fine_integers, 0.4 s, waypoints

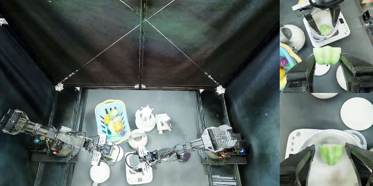R -104 31 79, -13 64 -76, 98 20 0, 54. L -71 140 202, -14 -65 -75, -98 21 0, 40. Camera -215 16 1249, 44 -1 -90, 1 -100 2
-10363,3132,7895,-15949,-19590,-5885,5393,-7112,13993,20178,15801,-19560,5935,3980

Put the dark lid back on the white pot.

-9277,-2853,13895,-16851,-19969,-5253,5279,-7063,13925,20094,15820,-19579,5927,2822
